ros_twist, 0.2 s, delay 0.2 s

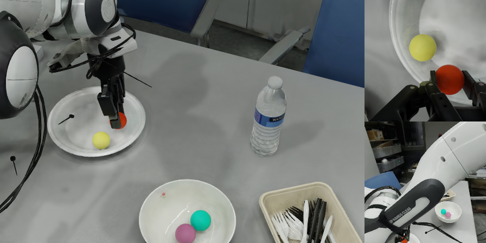R 640 244 49, -18 -28 -94, 82 50 -30, 38. Camera 105 -353 835, 56 43 -71, 61 -79 0

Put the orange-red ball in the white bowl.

twist: {linear: {x: 0.005, y: 0.005, z: 0.017}, angular: {x: 0.00, y: 0.00, z: 0.00}}
gripper: {position: 0.038}
